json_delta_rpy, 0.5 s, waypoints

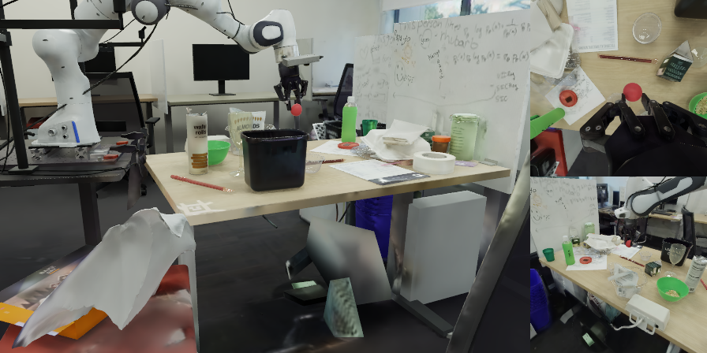R 787 -14 201, 14 -10 -98, -94 -32 -11, 39. Camera 451 -1581 382, 14 95 -27, 99 -14 0

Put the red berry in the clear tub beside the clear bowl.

{"arm": {"position": {"x": 28.1, "y": 80.5, "z": -90.7}, "rotation": {"roll": -1.2, "pitch": -2.3, "yaw": -0.1}, "grip": 0.00}}
